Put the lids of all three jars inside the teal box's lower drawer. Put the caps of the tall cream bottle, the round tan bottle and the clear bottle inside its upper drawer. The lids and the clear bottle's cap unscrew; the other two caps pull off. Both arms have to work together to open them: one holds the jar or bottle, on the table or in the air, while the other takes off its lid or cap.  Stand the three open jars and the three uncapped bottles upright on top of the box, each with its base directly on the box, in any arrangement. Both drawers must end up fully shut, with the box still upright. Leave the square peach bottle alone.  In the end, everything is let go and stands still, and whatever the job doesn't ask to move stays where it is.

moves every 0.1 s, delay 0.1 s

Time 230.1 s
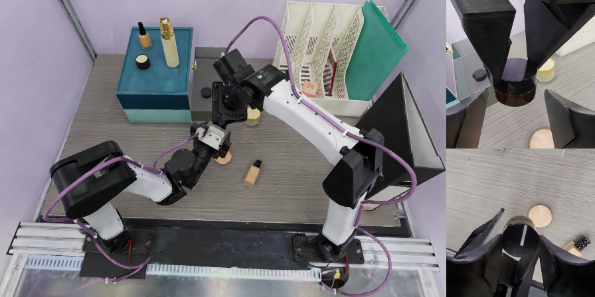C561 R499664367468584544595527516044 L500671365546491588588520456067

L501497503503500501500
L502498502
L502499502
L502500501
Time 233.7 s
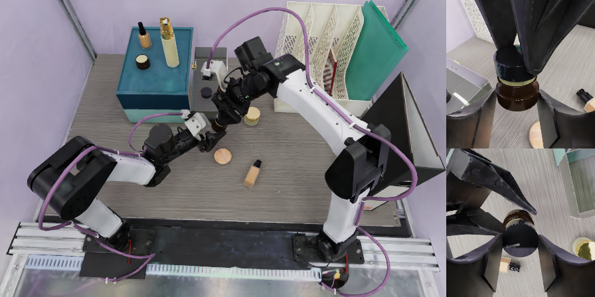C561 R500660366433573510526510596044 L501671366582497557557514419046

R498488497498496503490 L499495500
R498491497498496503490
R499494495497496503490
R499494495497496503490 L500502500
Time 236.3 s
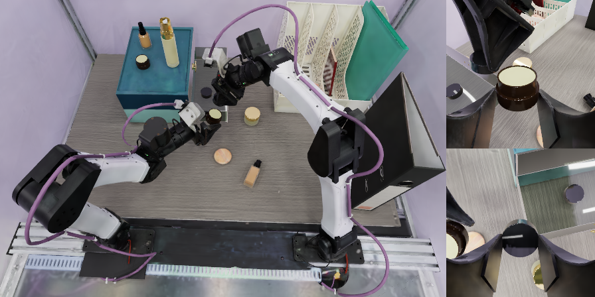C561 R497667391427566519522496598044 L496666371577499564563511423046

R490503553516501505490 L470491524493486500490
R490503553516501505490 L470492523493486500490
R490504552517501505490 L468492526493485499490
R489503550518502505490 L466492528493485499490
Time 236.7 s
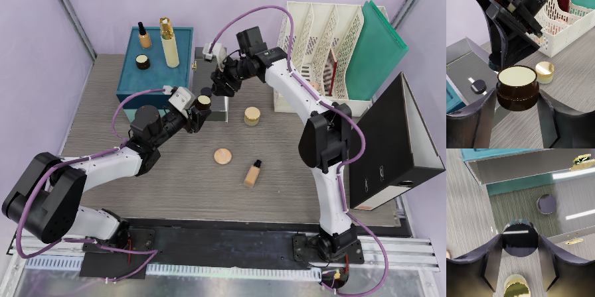C561 R495672405425561526523486596044 L488660379568500573573509432046

R490500542517502505490 L470494524493486499490
R489501531514502504490 L469494525494486498490
R490502523512502503490 L469495526494485498490
R491501518510502502490 L471497524495487498490
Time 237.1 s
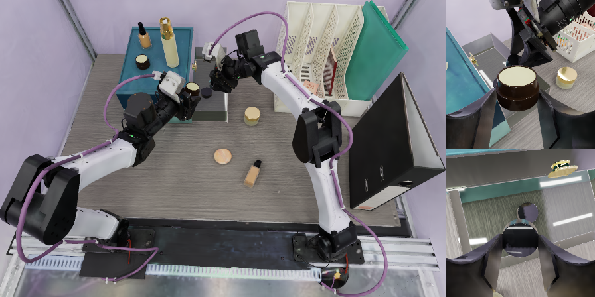C561 R493677414424556531523478595044 L479656387558502582581507442046

R491507515508502501490 L468498528495485498490
R490515512505502500490 L468504530494485498490
R491518509504502499490 L471509528493486498490
R491520509503503499490 L469513531493485498490
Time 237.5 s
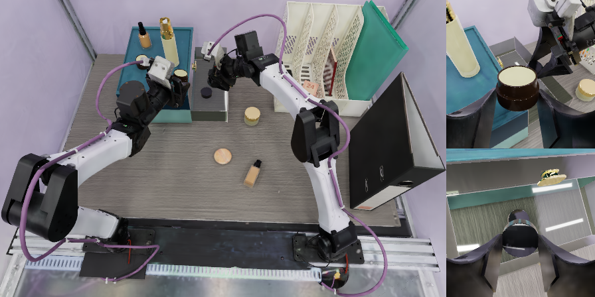C561 R492678418422553534523474594044 L470652395546501589589505454046

R489518508503503499490 L468515531493484498490
R489515507503503499490 L472514529494486498490
R487519506502502499490 L474516527496486497490
R486520507502503499490 L478518525497487497490
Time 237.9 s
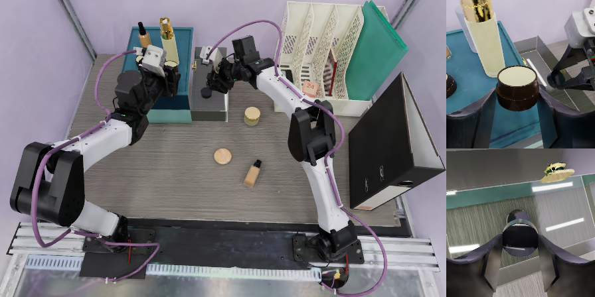C561 R490683419423553534523474594044 L463653404534504594594503466046

R485518509503503500490 L484525520498490497490
R484515510504503500490 L489528515499493498490
R484508510505503501490 L492526509500496498490
R485504510505503502490 L495525504500497498490
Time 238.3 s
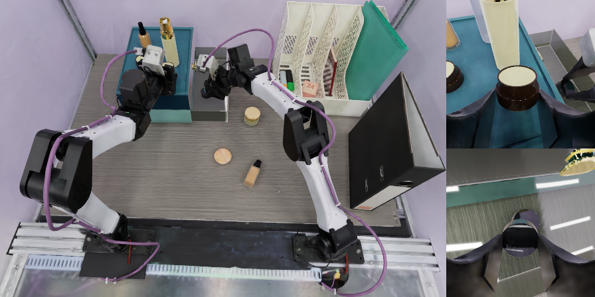C561 R488693420424556533522475594044 L459660410526508596596502473046

R487500509505503502490 L495524501
R489497509505503502490 L496526499
R490494507504503501490 L496522499
R491492507504503501490 L496518498
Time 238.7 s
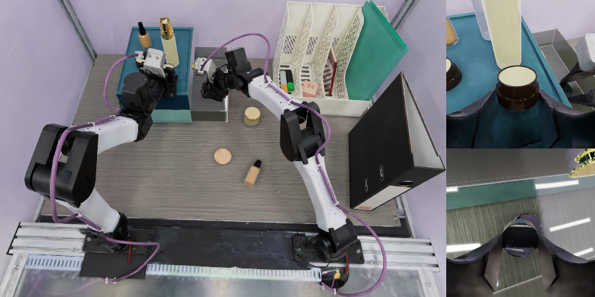C561 R486696421423555533522474594044 L459663411526507596597502474046

R492492506504503501514 L496515498
R493494504503503501514 L496516498
R494496503502503500514 L496516497497499499526
R495496502502503500500 L496517497497499499526
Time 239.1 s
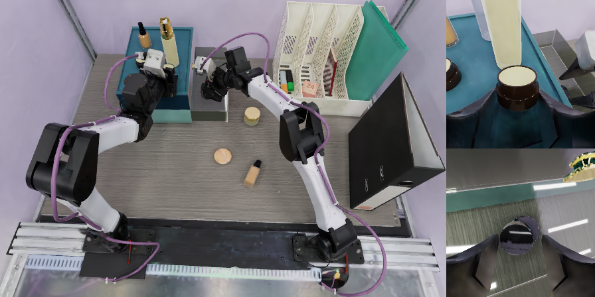C561 R486695422423554534522473594056 L459663411526506596597501474046

R501492500499506499500 L496515498496499500525
R509488497495508499500 L497511499497499500500
R518478494490514497500 L498503495497499500500
R524467491486518496500 L498499491497499500500
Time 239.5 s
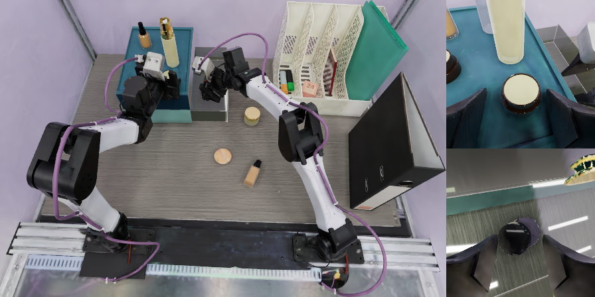C561 R485695421425556535525474593057 L458665410525507597597501475070

R527453489485522496500 L496492482496500500500
R528436491487524498500 L494485475496500501500
R528431491489526499500 L494484467492500500500
R530434491489527500500 L494487463487500500500
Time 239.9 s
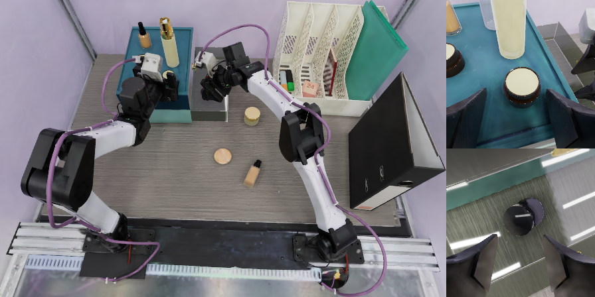C561 R490694419433565537538486592057 L457665408524509597597500476070

R533446488489528500525 L498491463479499499500
R537458487489528500525 L501494463473499498500
R543470481489528499517 L512492473470498497460
R549478477488529498500 L520487482471497497460
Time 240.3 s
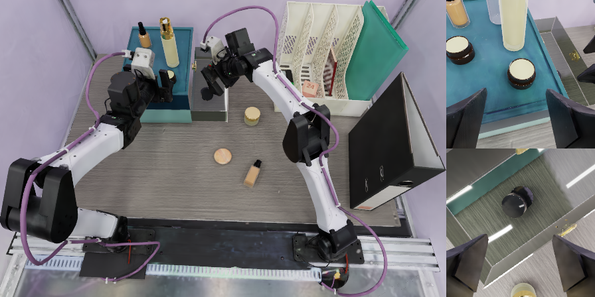C561 R496680416444569545560496580081 L454656398523520595597495478065

R553484476489529498500 L534496489470497498467
R553484480491529498500 L541509493469497499494
R543484486494524499500 L532523493472497501500
R541485487496523499500 L531529493472496503500
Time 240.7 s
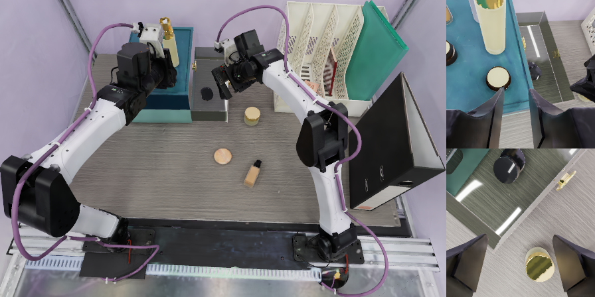C561 R508679408457577547576504564082 L465647399523537590597487481027

R541488484496523499500 L530524493474495504500
R539490484496521498500 L529512496479496503500
R540488485498523499500 L533515496480497503500
R542488485499525499500 L530522493479496504500
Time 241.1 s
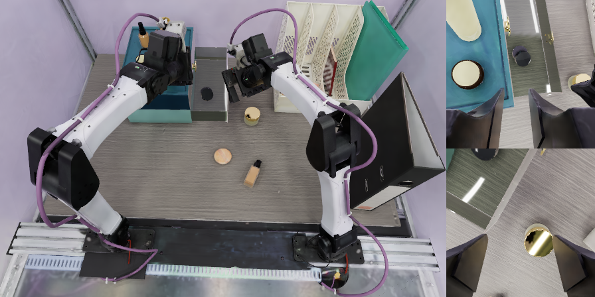C561 R517680403467581548587506550082 L476653401520555581598486486027

R538491485499522499500 L524521494481496505500
R535493487500524498500 L525528493481496506500
R532496489500525498500 L522534490479496507500
R528498490500522498500 L516527491483496507500
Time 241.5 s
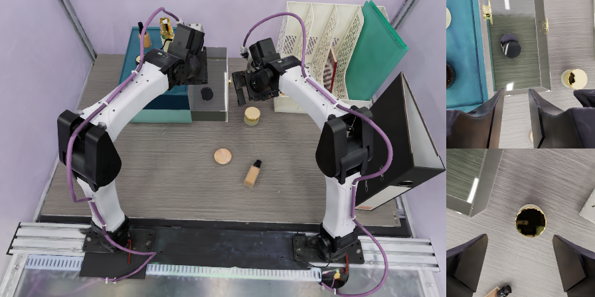C561 R525681398478584550594506532082 L485660403515568572599487491027

R520502492500524498500 L513533490482496508500
R513501495501524498500 L508535486481496509500
R510501496501522497500 L506529487484496509500
R506506498501520497500 L505527489486497508500
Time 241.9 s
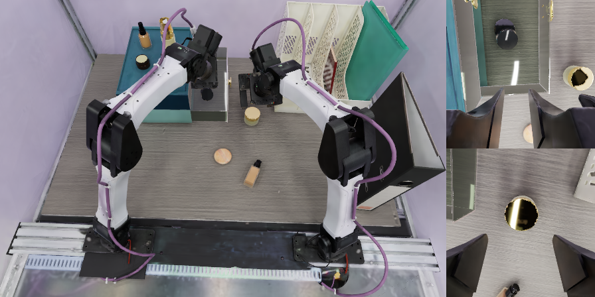C561 R529684396489585551599505513082 L491670404509578562600491497027

R503511499501518497500 L503524489488498508500
R503516501500517496500 L503517492491499506500
R504518502499515496500 L502513493493499506500
R505514503500511496500 L501508490494500505500
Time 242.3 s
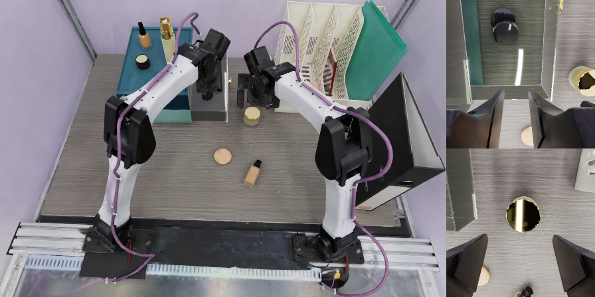C561 R528686396496585552600505500082 L492678405504583555600495500027

R506508503501509497500 L500505490495500505500
R506503504502507497500 L501503490496501504500
R505504505502506497500 L501504491497501504500
R504506505501505497500 L501506491497501504500
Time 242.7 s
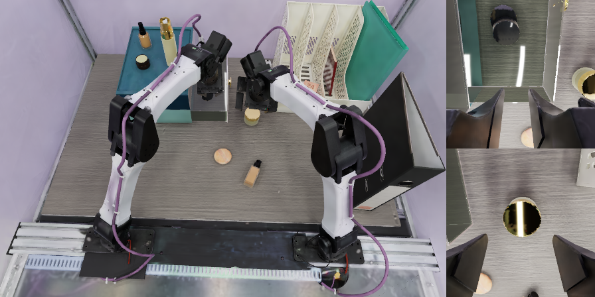C561 R528690396500586551600504494082 L492680405503584553600496501027

R503508505501505497500 L501507491497501504500
R503505505502505497500 L501507492497501504500
R504502504502504497500 L501508491496501504500
R504500504502504497500 L501509491496501504500
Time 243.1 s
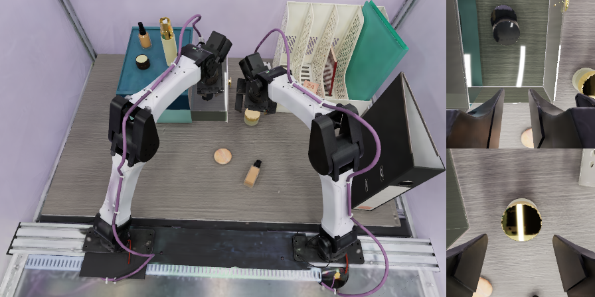C561 R528693397502587549600503491082 L492681405502584553600497501027

R504499503503503497500 L501507490496501504500
R504498503503503497500 L501504490497501503500
R505499502502503497500 L501502490497501503500
R505499502502503497500 L501502491497501503500
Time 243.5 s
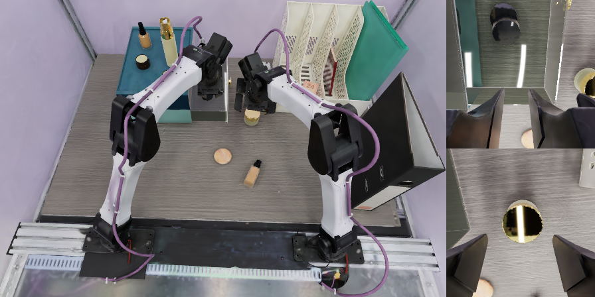C561 R527693397502587550600503491082 L492682405502585553600497501027

R506499502502503497500 L501502490497501503500
R505499501501502498500 L500502491497501503500
R503499500 L499502492498501503500
R502500500 L498501495
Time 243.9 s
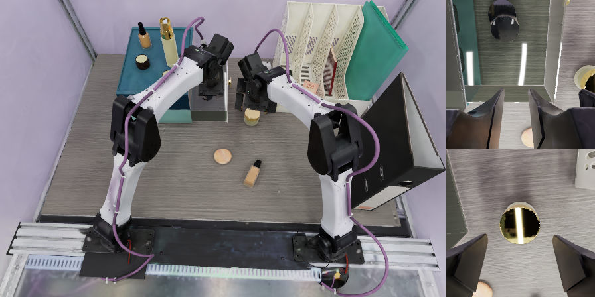C561 R528693398505586551599501489082 L493683404501586552600498500027

L498500498
L498500499
hold
hold
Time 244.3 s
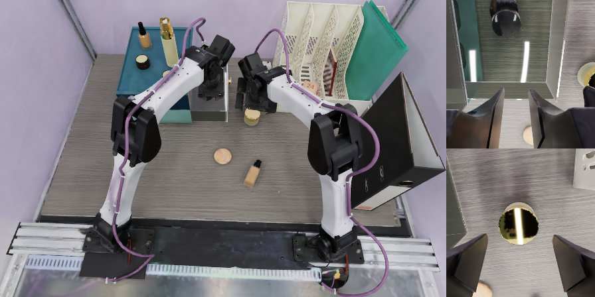C561 R529692398505586551599501489082 L492683403500586551600500500027

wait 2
R499501501500497500500
R497501502501494500500
R497506505501490500500 L500499501
R498511506501486500500 L501499502
R499517505500487500500 L501502504501500499500
R500522502498489500500 L502506506
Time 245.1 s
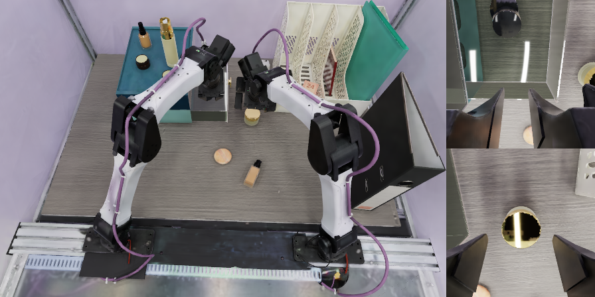C561 R528693399503585553600500494082 L492683403499586551600500500027

R501520503498493500500 L502513507
R502519503498495500500 L502521508
R502517501497496500500 L501529506
R502514499497496500500 L500532505
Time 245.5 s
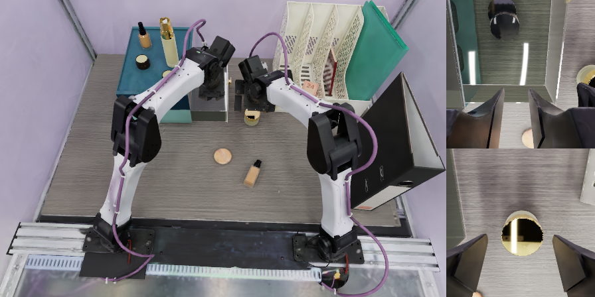C561 R527695400500584554600500499082 L493684404500586552600500500027

R502512498497497500500 L501528502
R502510498498497501500 L502522499
R502509498498497501500 L503514495501500499500
R503510498498497501500 L502505493
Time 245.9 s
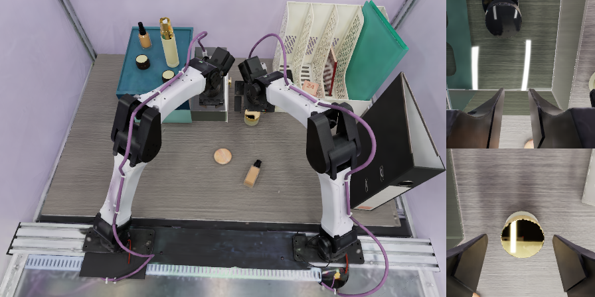C561 R527697400500585553600500500082 L492695402498587549600502500027

R503507498498498500500 L502496492501500498500
R501504500 L503493489
L502492484498501499500
L502493480497501499500
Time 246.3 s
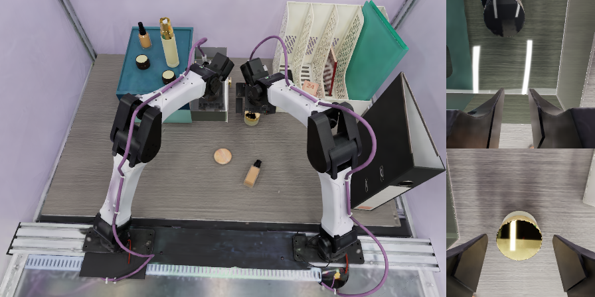C561 R528699400499585552600500502082 L492697402498587550600502501027

L501494476495501499500
L501496472494501500500
L501497468492501500500
L501500465490502500500
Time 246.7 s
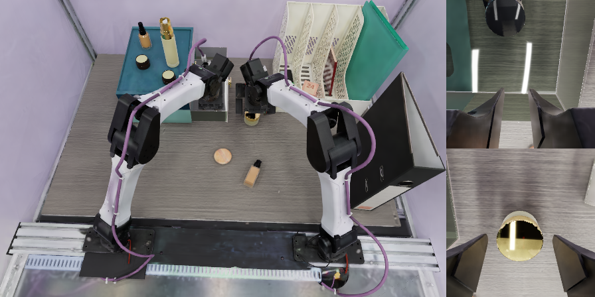C561 R528699400499586552600500502082 L492696402498586552600502501027

L500503463489502500500
L500504461488502501500
L500505458487502501500
L500507456486502501500
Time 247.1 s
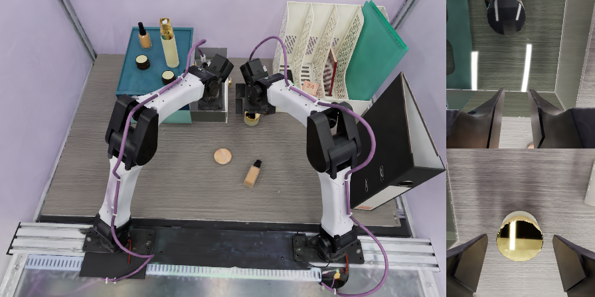C561 R528699400499586551600500502082 L491696401498585553600501501027

L500508456486502501500
L500509456486502501500
L501510459486502501500
L501510461486502501500
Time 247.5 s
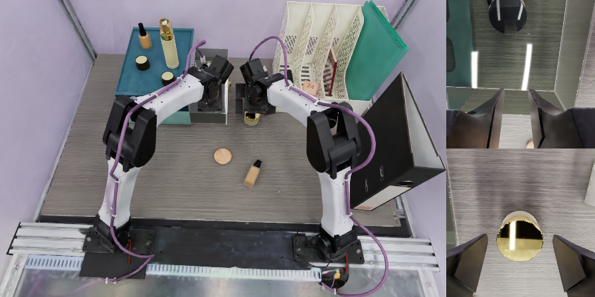C561 R528699400499586551600500502082 L491695399498585553600502502027

L501510462486502501500
L500511463486502501500
L501510464486502501500
L501510468487502501500
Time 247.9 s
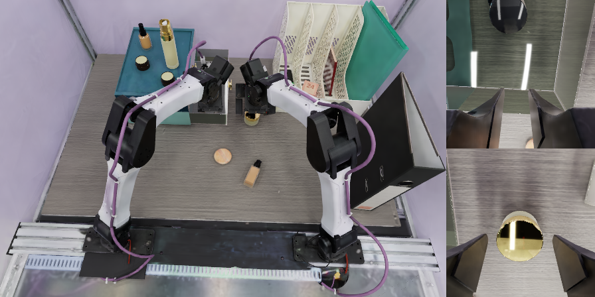C561 R528699400499586551600500502082 L491695398498585553600501502027

L500509473489502501500
L499508476490502501500
L499507479491502501500
L499506482492501501500
L499505484494501500500
L499505485494501500500
L499505485494501500500
L499505484493501501500
L498505483493501501500
L498505483493501501500
L499505485494501500500
L499505485494501500500
L499505486494501501500
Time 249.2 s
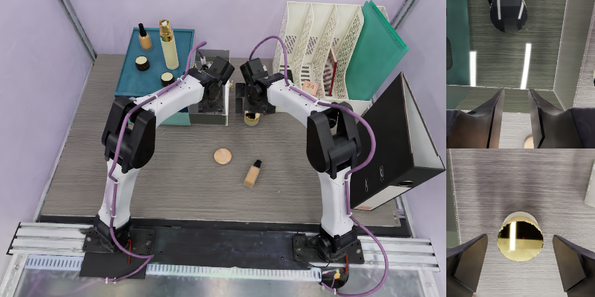C561 R528699400499586552600500502082 L492694397499585552600501502027

L499505488494501501500
L500505490495501501500
L500506490495501501500
L500505490495501501500
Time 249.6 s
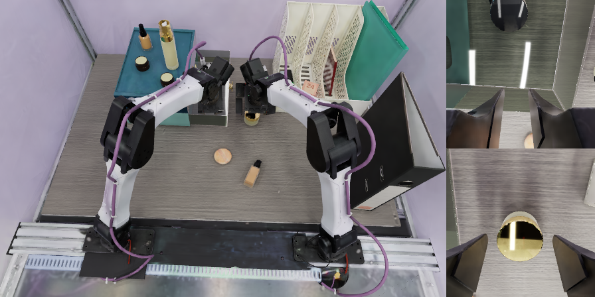C561 R528699400499586552600500502082 L492694396499586551600500502027

L500505491496501501500
L500505491496501501500
L500505491496501501500
L499505492496501501500
L499505493496501501500
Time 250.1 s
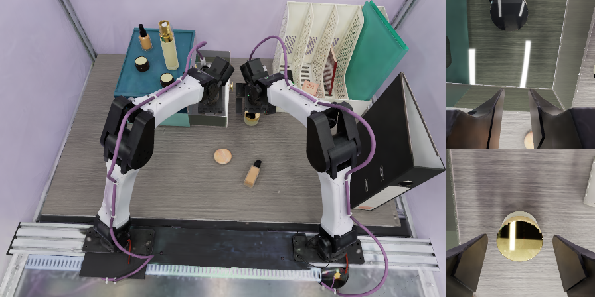C561 R528699400499586552600500502082 L492694395499586551600500501027

L499506495497501501500
L499506496497501501500
L499505496497501501500
L499506496497501501500
L499505496497501501500
L499506496497501501500
L499505496
L499506496497501501500
L499506496497501501500
L499506496
L499505496
R500500500500500500460 L499506496
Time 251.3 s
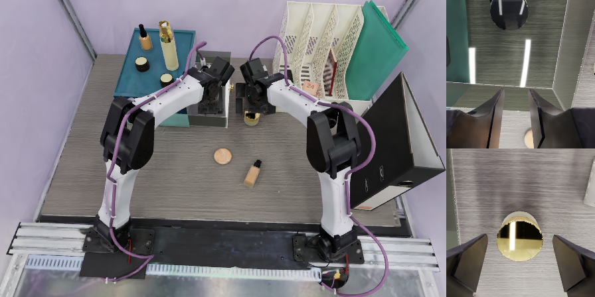C561 R528699400499586552600500502082 L492694395499587550600500501027

R500500500500500500460 L499506496
R500500500500500500460 L499506497
R500500500500500500460 L499506497
R500500500500500500460 L499506497
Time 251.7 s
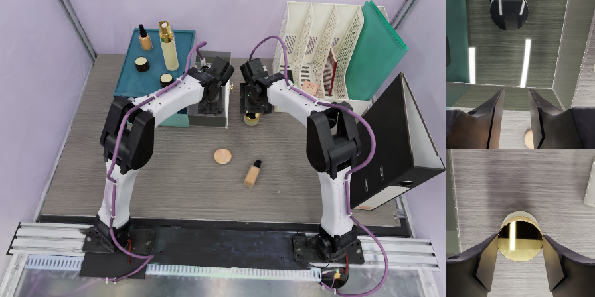C561 R528699400499586552600500502054 L492694395499587550600500501027

R500500500500500500460 L499505496
L499505497
L499506496
R500500499 L498506495497501502500
R500500499499499500490 L497505495496501502500
R500497498499497501490 L495498495495501503500
R500493497498496501490 L493491496494501504500
R499487496498494503490 L495476500496500503500
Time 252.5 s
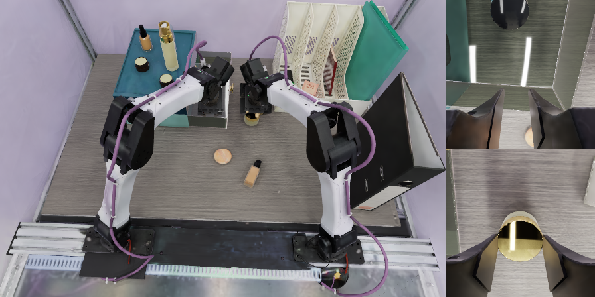C561 R528699400499586551600500502054 L491694393499588547600501501027

R498481496497493504490 L498464507
R497481499499493504490 L499471513503499501500
R497476500500493505490 L502468510506498500500
R497473501501493506490 L505465513512496498500
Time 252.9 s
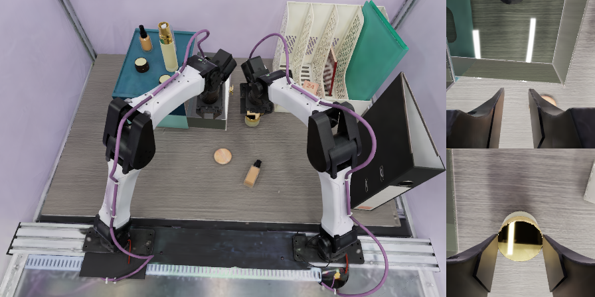C561 R528698399497588548600500506054 L491687385497593536600504498027

R497474500501493506490 L506466520515496497500
R497471502502494506490 L509460517518496496540
R496468502503493507490 L509452512520495495540
R495466502503493507490 L509447509521495494540
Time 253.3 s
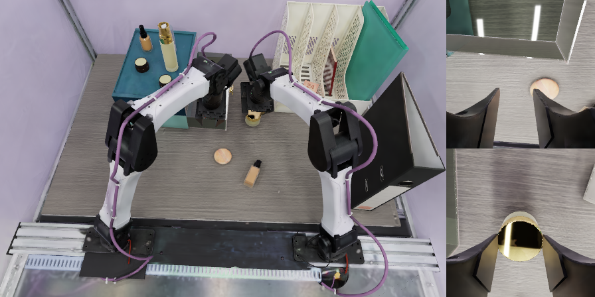C561 R529697398494589546600502509054 L492685378494595529600508497052

R494464501504493508490 L510446504522496494521
R494462499504493508490 L511451503522497494515
R494462498504494508490 L510459505522497495506
R490458492505493508490 L513460509526500492500
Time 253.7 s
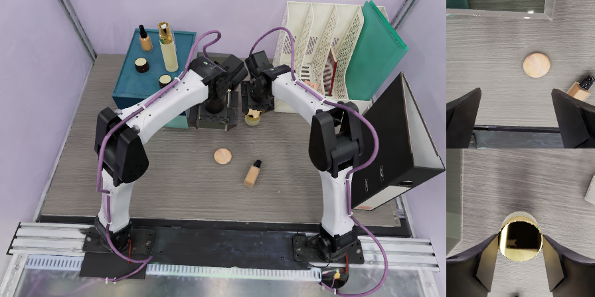C561 R528695397491590544599504513054 L495675367497594533600505495085

R487453488505492509490 L516459512531504490500
R485451483505491510490 L516457516536508487500
R484453478504490510490 L520454521540510484500
R483458474503490509490 L521453525543511483500
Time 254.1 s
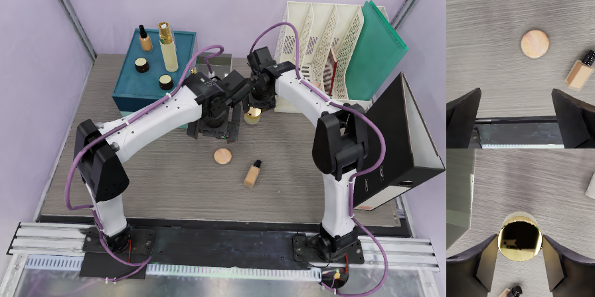C561 R527689396486589544598508516054 L495672354502592540599503487085

R482464469502489508490 L523452527544511482500
R482470466501489508490 L525452527544511482500
R483473465500489508490 L526449526544510481500
R484472466500489508490 L527445525545509480500
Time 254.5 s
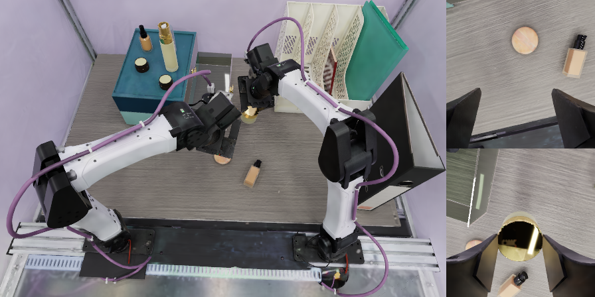C561 R523681390479587544597512522054 L496669347519582554595499469085

R484471468501489508490 L526442522545508480500
R484470467501489508490 L526438520545506479500
R484471467501489509490 L526435518544505477500
R486473469501490508490 L526434516544503476500
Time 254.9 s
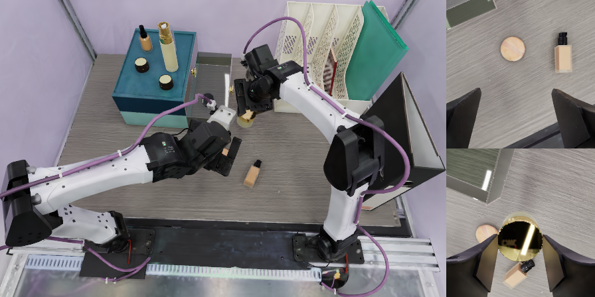C561 R520677383474587542595515528054 L498667340536566566587500451085

R487476472501491508490 L525432514543503474500
R490480479501493506490 L524432514543502472500
R492484483501494506490 L522430514542501470500
R494487487501495505490 L519431517541500468500
